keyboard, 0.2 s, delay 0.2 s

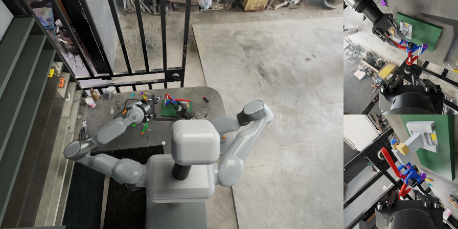R 25 1124 723, -56 17 81, -47 74 -48, 37. L -85 1011 698, 42 53 74, -82 57 6, 25. Camera 1283, 0 87 49, 100 0 0

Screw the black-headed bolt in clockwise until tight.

R> a2 r4 k6 e4 j4
